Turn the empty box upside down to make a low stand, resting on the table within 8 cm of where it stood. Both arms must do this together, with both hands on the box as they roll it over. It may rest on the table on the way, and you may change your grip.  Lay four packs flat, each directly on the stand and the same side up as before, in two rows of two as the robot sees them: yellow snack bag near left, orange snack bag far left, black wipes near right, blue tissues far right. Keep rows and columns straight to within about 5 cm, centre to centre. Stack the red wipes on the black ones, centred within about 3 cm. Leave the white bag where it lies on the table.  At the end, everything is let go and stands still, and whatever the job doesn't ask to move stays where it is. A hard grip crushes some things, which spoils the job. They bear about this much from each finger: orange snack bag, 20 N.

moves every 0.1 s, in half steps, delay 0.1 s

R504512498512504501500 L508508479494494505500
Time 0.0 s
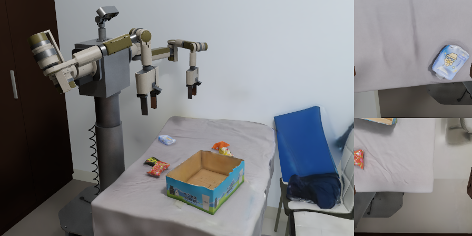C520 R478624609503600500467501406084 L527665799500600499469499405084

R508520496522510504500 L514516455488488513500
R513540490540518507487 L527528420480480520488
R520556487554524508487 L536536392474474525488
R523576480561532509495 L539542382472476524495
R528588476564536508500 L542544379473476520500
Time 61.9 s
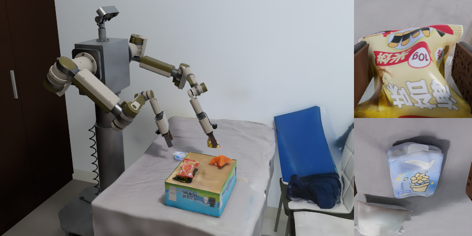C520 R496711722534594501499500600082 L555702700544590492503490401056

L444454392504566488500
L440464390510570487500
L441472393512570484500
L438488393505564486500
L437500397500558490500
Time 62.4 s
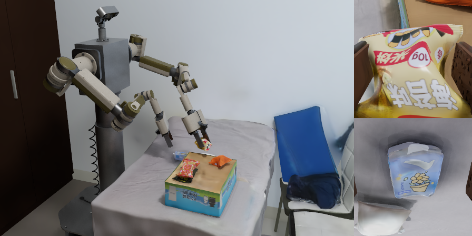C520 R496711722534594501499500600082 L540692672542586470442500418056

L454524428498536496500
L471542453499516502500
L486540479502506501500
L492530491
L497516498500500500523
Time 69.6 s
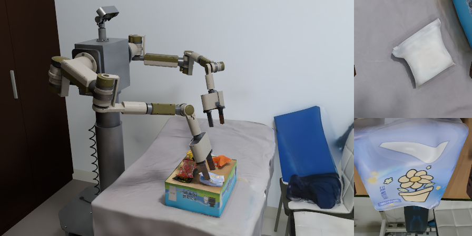C520 R542696609531594489533500594083 L559678709518595476430495429084

R451386531503492510500
R440388540505488514500
R433388545504484515500
R431390545502482514500
R431394548502480514500
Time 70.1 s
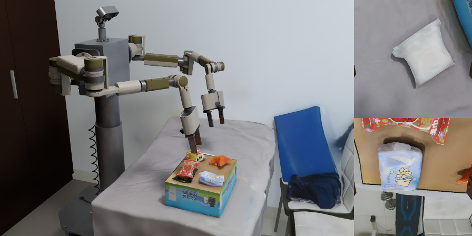C520 R526668619520598495524501597083 L559678709518595476430495429084

R430396550502478514500
R431400548502478511500
R436404545502476511500
R453428532501482508500
R470450523502488504500
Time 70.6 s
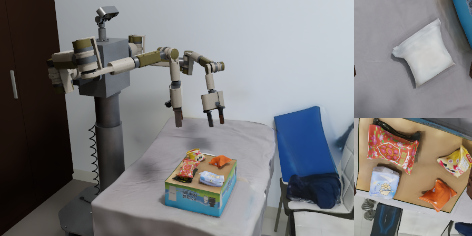C520 R508643631508600499504501600083 L559678709518595476430495429084

R484476511502494501500
R496494502
hold
hold
hold
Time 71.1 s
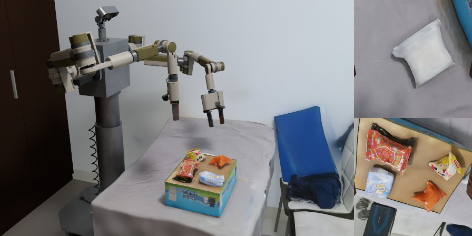C520 R505639633507600500500500600083 L559678709518595476430495429084

hold
hold
hold
hold
hold
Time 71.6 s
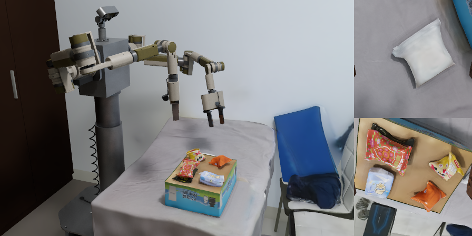C520 R505639633507600500500500600083 L559678709518595476430495429084

hold
hold
hold
hold
hold
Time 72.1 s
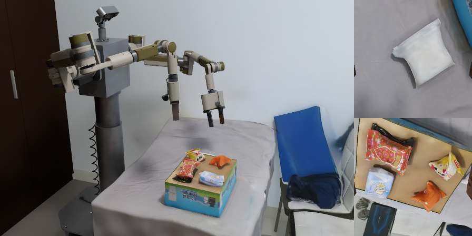C520 R505639633507600500500500600083 L559678709518595476430495429084

done
